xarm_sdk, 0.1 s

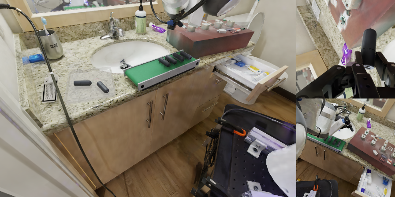R 367 513 166, 82 17 -55, -56 -1 -83, 23. Camera -309 314 354, 65 30 -70, 45 -89 4
arm.set_servo_cartesian([366.7, 513.3, 165.7, -123.8, 5.2, -81.8])
arm.set_gripper_position(224)

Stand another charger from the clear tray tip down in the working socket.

arm.set_servo_cartesian([413.5, 510.9, 183.3, -124.0, 15.7, -90.4])
arm.set_gripper_position(0)
